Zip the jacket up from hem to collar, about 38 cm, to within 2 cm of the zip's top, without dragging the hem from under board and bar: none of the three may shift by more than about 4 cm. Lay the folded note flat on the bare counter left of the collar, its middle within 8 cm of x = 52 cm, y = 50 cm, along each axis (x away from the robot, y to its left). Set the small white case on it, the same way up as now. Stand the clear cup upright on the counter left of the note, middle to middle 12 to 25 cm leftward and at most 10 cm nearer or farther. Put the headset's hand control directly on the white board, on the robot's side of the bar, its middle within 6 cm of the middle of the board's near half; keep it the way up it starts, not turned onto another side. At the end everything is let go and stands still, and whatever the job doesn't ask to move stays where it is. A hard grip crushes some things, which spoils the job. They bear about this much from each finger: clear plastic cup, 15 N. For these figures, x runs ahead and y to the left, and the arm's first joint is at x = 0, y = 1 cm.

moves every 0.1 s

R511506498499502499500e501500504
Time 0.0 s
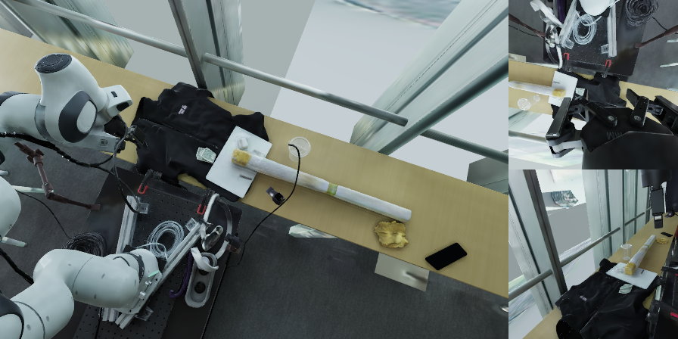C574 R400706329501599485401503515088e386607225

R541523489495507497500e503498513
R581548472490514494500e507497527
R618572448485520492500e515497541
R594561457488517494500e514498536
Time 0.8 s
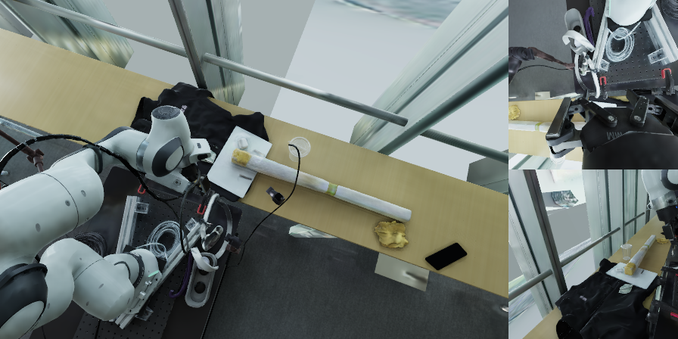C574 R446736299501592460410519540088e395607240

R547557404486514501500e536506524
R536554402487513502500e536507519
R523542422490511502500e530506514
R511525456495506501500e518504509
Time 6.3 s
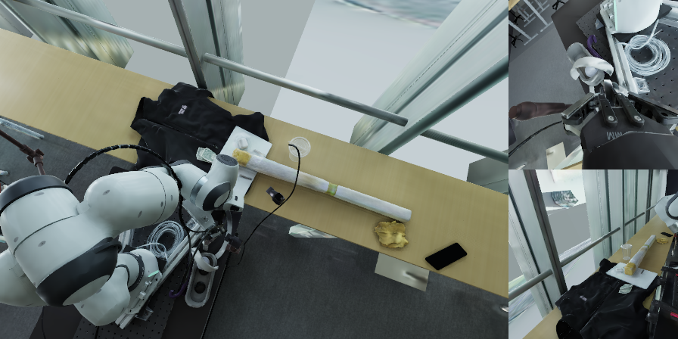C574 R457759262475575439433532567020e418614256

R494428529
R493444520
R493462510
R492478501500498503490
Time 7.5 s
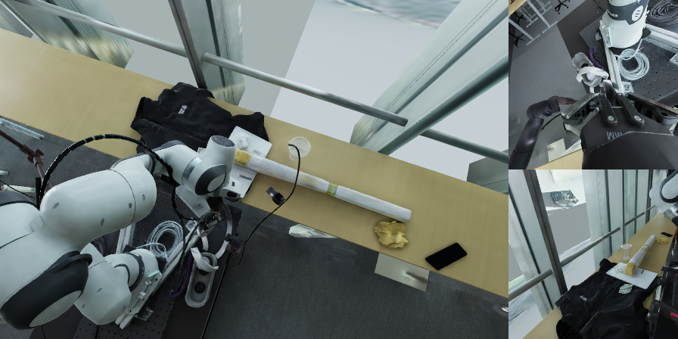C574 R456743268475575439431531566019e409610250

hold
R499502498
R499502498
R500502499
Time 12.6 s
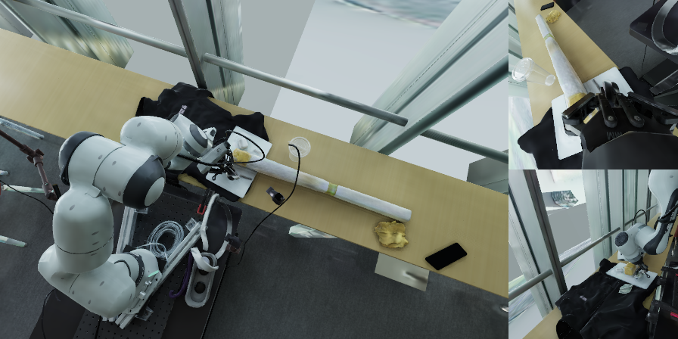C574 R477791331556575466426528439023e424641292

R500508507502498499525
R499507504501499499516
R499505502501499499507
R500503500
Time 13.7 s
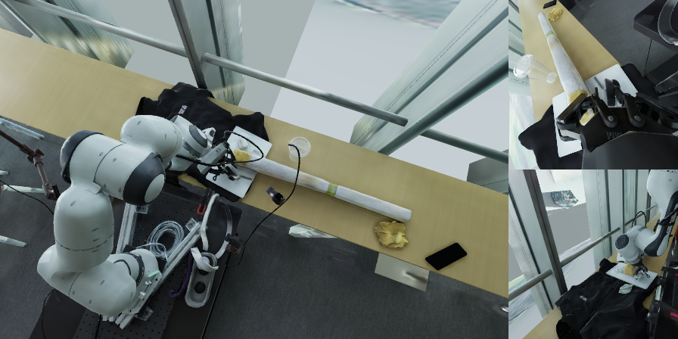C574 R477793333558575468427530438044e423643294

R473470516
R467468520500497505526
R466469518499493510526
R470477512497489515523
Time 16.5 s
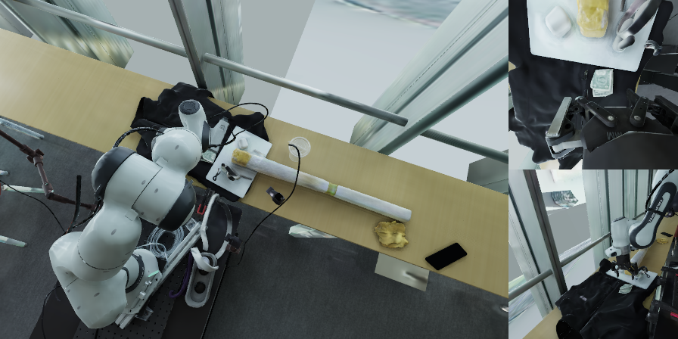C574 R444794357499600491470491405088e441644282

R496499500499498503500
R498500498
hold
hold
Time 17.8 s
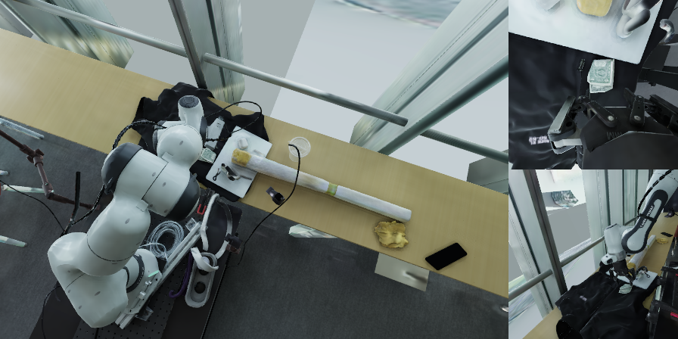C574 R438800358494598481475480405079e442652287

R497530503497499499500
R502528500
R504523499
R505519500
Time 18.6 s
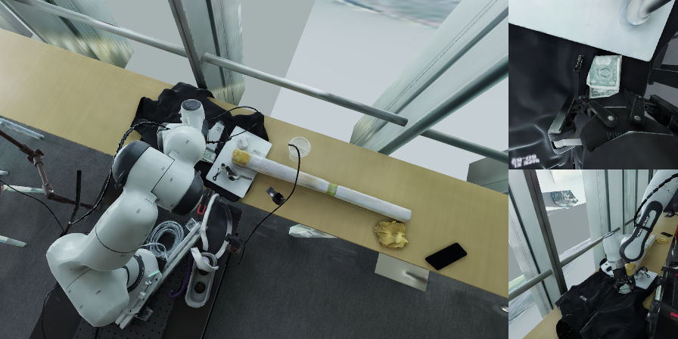C574 R435811357492597477475476406079e443660292

R505503503502499496500
R505503503502499496500
R504502503502499497486
R503501502501500498486
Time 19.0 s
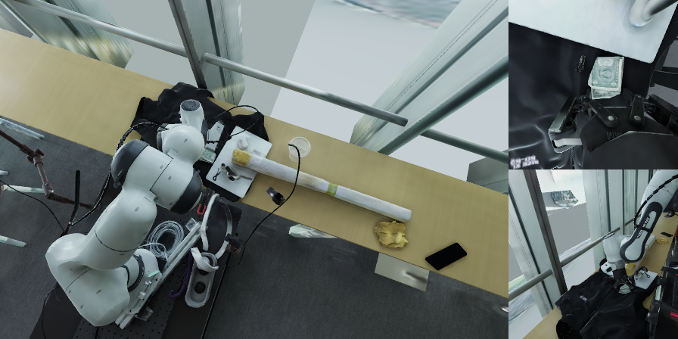C574 R436811358494597478476477406071e442660292

R502500501501501498488
R504502499
R503502498
R503501497
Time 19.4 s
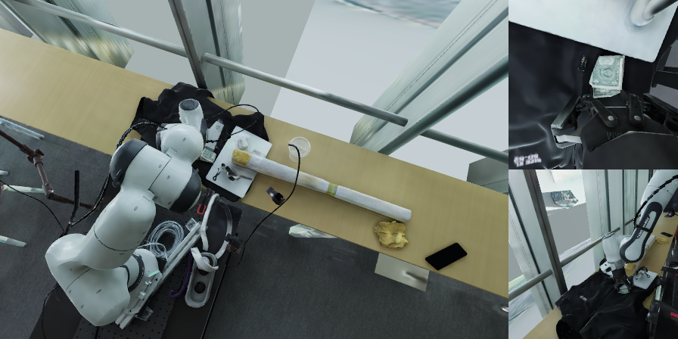C574 R436811359495598479475478406065e441660293

R502501497
R502501496
R502501496
R502501496
R499495497
R496488498
R489478501
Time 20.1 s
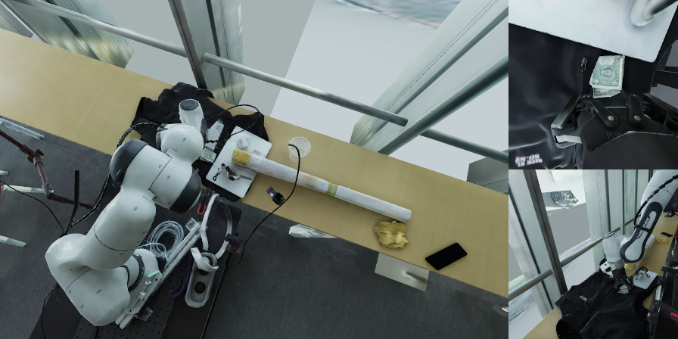C574 R436811359495598479474478406065e441659293

R483468503
R471455506
R461445508
R455437507
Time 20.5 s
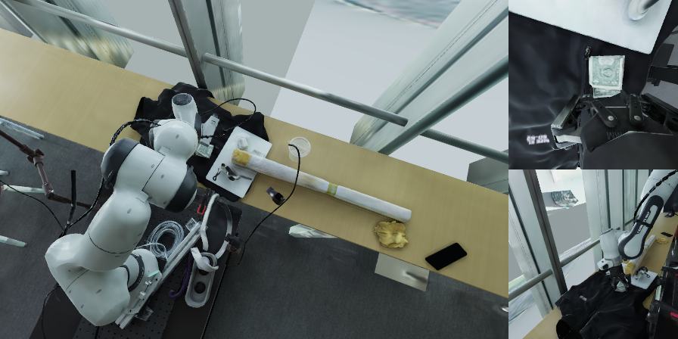C574 R431803363496598482475481405065e438654292

R452433505496500501500
R464448499496500501500
R477465494496500501500
R487481489496500501500
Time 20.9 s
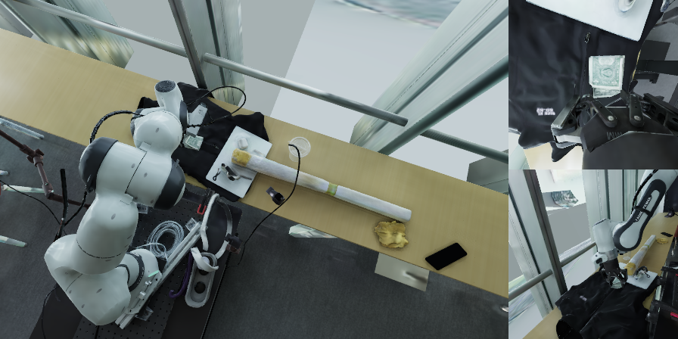C574 R422790367497598482475482405065e433647291

R491490488496501502500
R492492489496501503500
R493491491496501503500
R494491494497501502500
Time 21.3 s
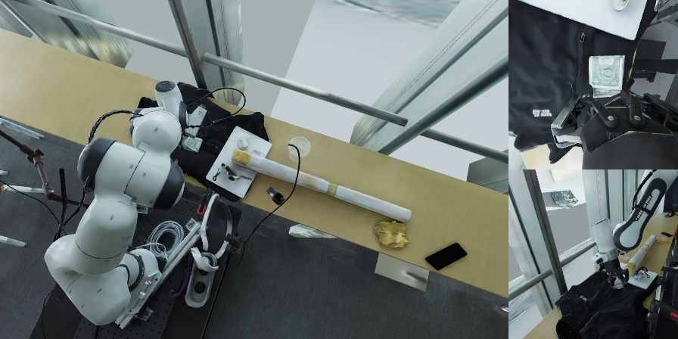C574 R421790365496598479474479406065e433646290

R495491496
R497493498
R498496499
hold
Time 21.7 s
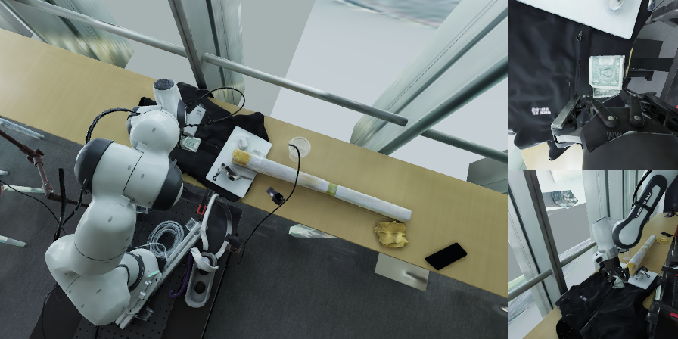C574 R420787364495597478474477406065e433645290

hold
hold
hold
hold
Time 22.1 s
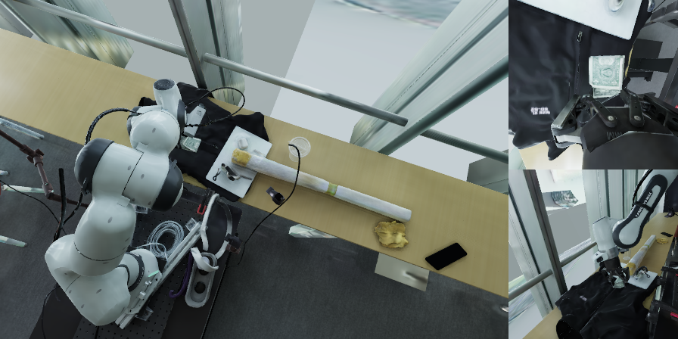C574 R420787364495597478475477406065e433645290

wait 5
R496502505e499502503
R487503516502500500500e493506509
R471505532503500499500e484513520
R451508552505501498500e472521531
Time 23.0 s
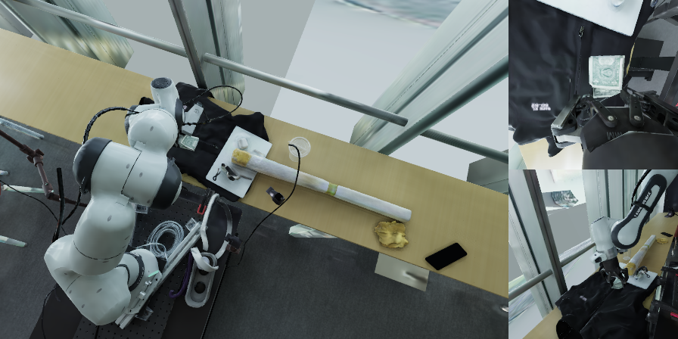C574 R418787365495597478476478406065e432645290

R430512568506502497500e458530542
R411516576507503496500e444538549
R395520578507503496500e432544550
R383522575508504496500e423549546
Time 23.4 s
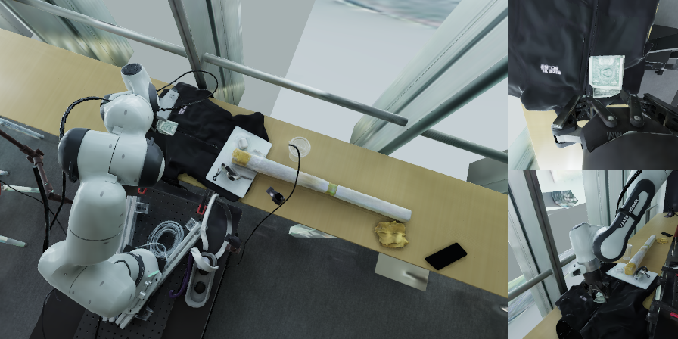C574 R393787384496599484476484404065e419651301

R418519554506504497500e443540533
R415519548506504496500e439542527
R410518543507504497500e436543521
R395517539508503497500e427546516
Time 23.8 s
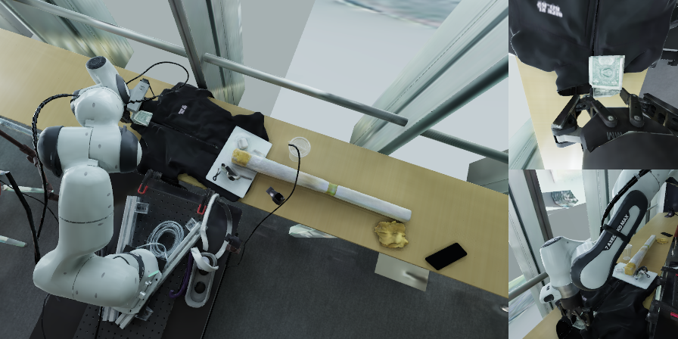C574 R362790397498600491476490403065e400660310

R385517530508502497500e422547511
R391515521507502497500e426545505
R412514515506502497500e439540501
R445512513505503497500e458532499
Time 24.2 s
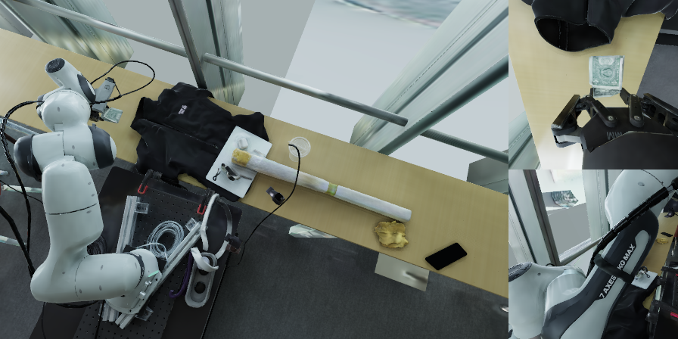C574 R323792402498600498478498402065e378670312

R477510513503504498500e477524500
R498509512502504498500
R507508511501504498500
R507507508501504498500
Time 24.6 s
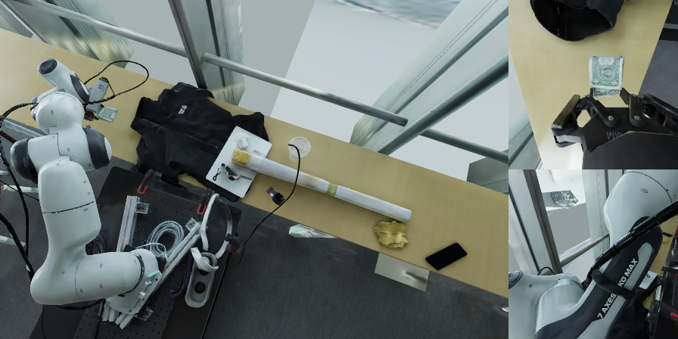C574 R320793404499600500477500403065e374673312

R503507505500503498500
R501507504500503498500
R500506503
R499505502
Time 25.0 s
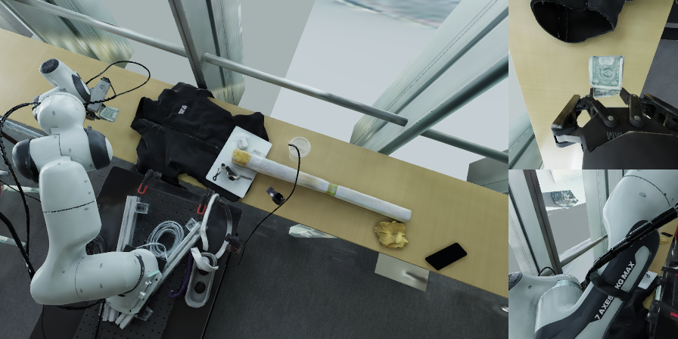C574 R321795404499600500475499403065e373674312

R499502501
hold
hold
R502498500
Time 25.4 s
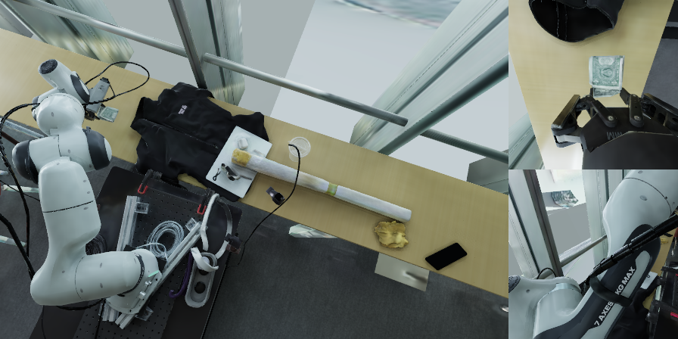C574 R320795405500600500474500403065e372676312

R502499500
R502500500
R502499499
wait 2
R500511500
R499523500
R498534501
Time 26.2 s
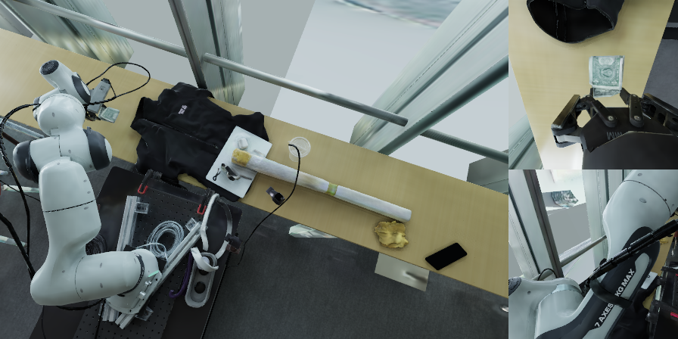C574 R321797404501600499474499404065e372677312

R496541503
R494542505
R494541507
R494535509503498501500
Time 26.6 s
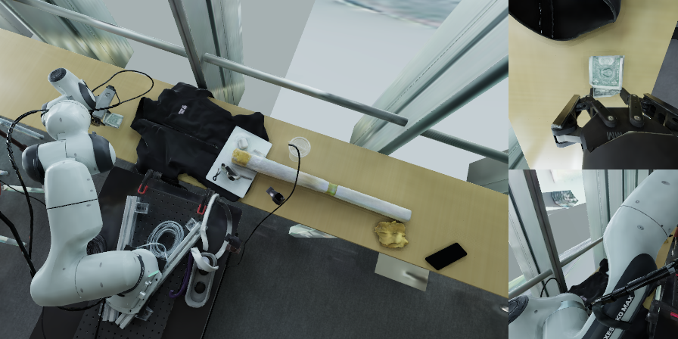C574 R320809402501600497473498404065e370686312

R495530510503498501500
R496524511503498501500
R496520511503498501500
R497513510503497501500
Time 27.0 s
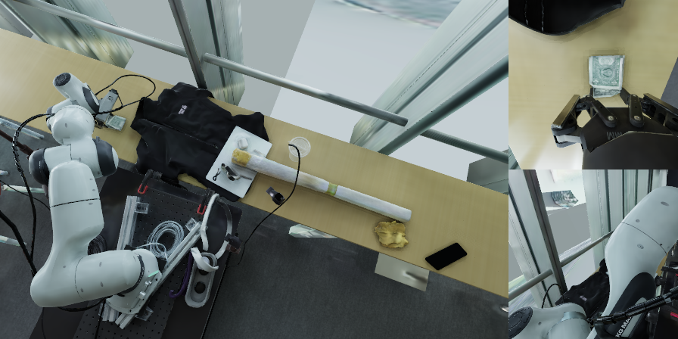C574 R320815403501600498472498404065e369693312

R497508508503497501500
R498505507503497501500
R498503507502497501500
R498503507502497501524
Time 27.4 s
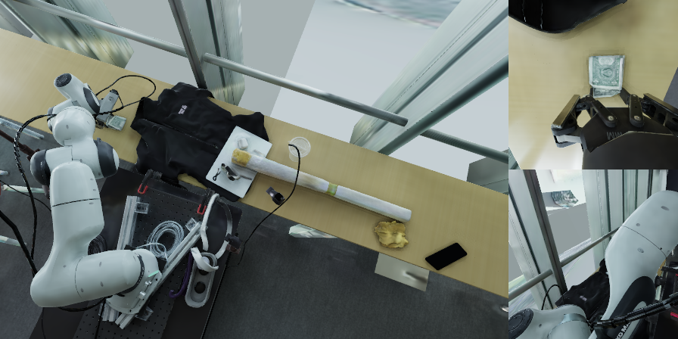C574 R320816404501600498472499404065e369694311

R499503506502497501524
R499504504502498501521
R499503503501498501511
R499502502
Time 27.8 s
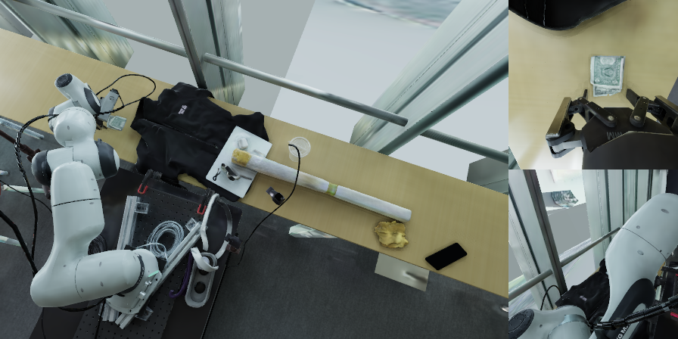C574 R320817405501600499474499403088e369696311

R499501502
hold
hold
hold
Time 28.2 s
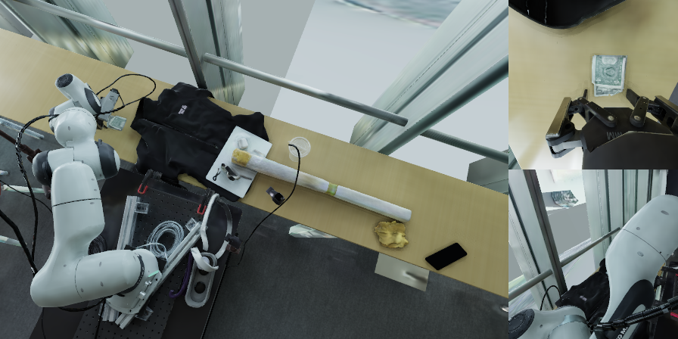C574 R319817405500600500475500403088e369696311

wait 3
R500482499
R501465499
R505450496
R511439491
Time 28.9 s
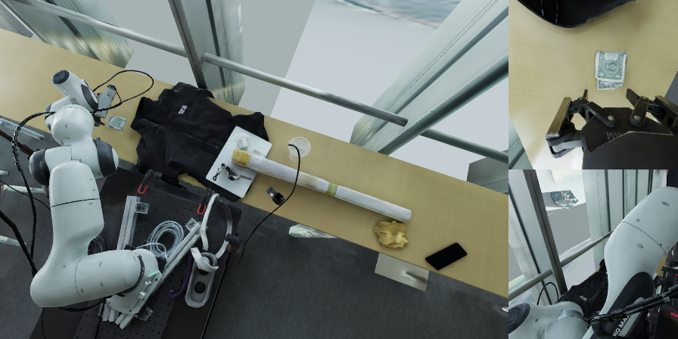C574 R318810408499600502476502403088e369692312

R518436485
R524436480497501499500
R522454477497502498500
R518472476497502498500
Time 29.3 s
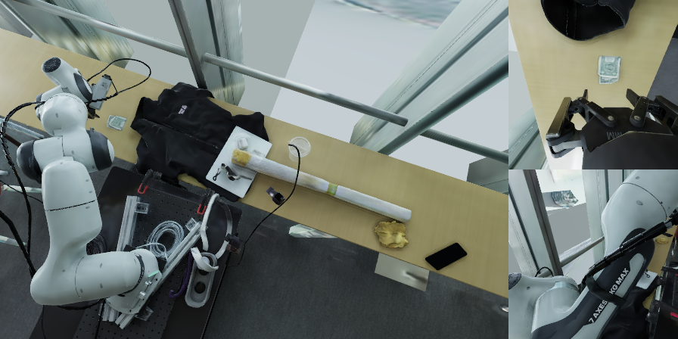C574 R321795409499600503476503403088e373678312

R512487477497502498500
R508495479497502499500
R506497483498502499500
R506496486498503499500
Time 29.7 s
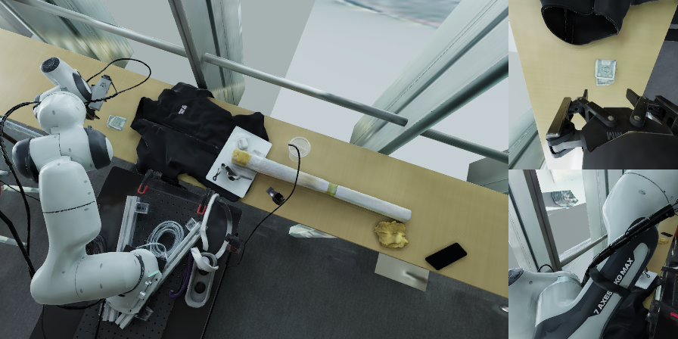C574 R322793406499600502476502403088e374673312

R506496488498502499500
R505499488
R502503488
R500505491
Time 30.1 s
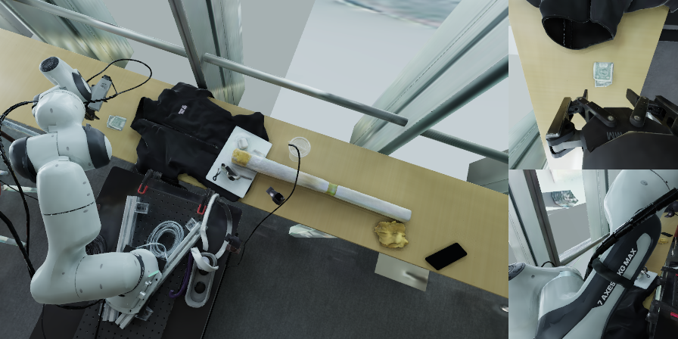C574 R324791405500600501474501403088e375670311

R499505495
R499503499
R499502502
R499501503
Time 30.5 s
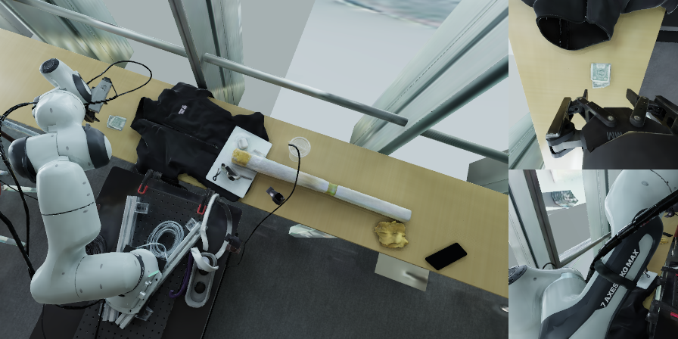C574 R324792403500600500475500403088e375669311

R499500503
R499501503
R499501503
R499501503
R499501503
R499501503
R499501503
R499501502
R499502501
R499502501
R499502500
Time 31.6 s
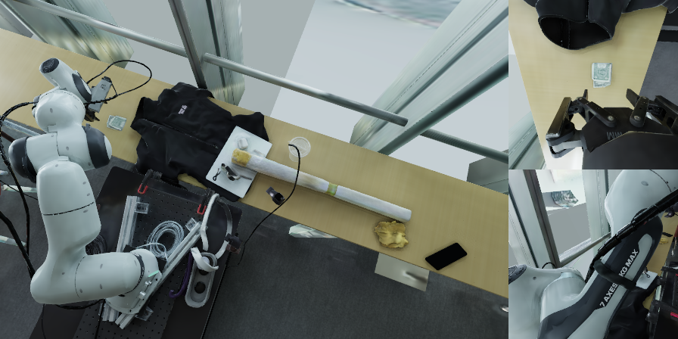C574 R324791403500600500475500403088e375670311

hold
hold
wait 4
R509500501e503497500
R532501503e513491500
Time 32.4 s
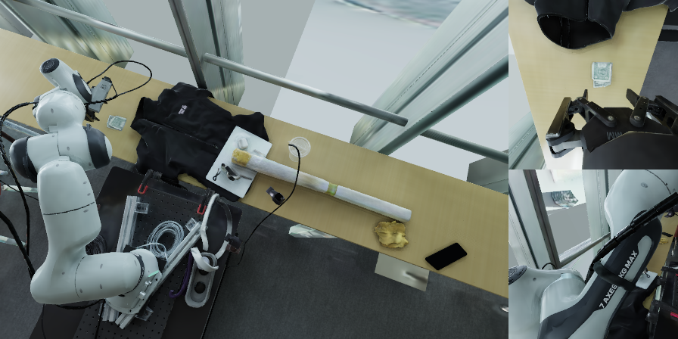C574 R324792404500600500474500403088e377670311

R568501504499499500500e527482500
R610501502e544469498
R648498493498499502500e560456493
R617494486498499503500e548458491
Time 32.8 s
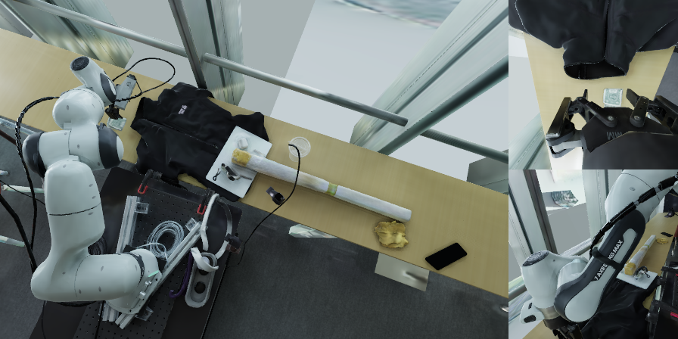C574 R355795408502600500474500403088e386667312

R631489471498500503500e552449484
R644486453498502503500e553442475
R608486455e538450477
R626483440500503502500e543446470
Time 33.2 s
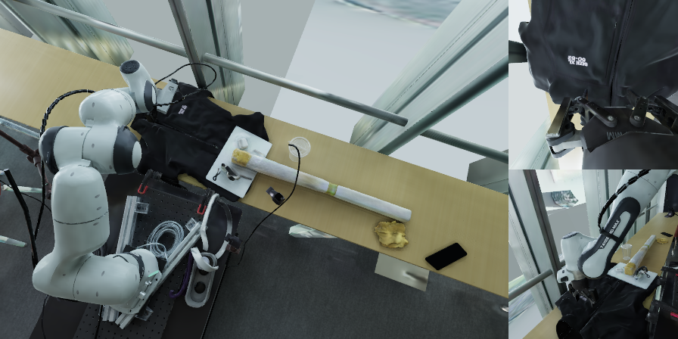C574 R396795402500600498472498404088e402658309

R633481424501505502500e543444463
R599483435501504501500e530453469
R602481423501506501500e531453464
R592480419501506501500e527455462
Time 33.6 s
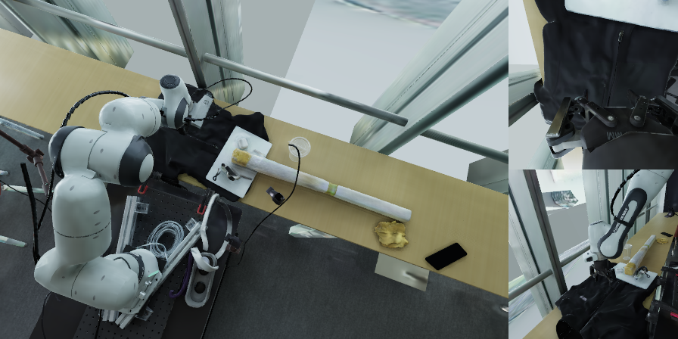C574 R428793387500600498468499405088e413649302

R583481418502506501500e522458463
R561482432502505500500e516464468
R530484453502503501500e507472476
R506487473
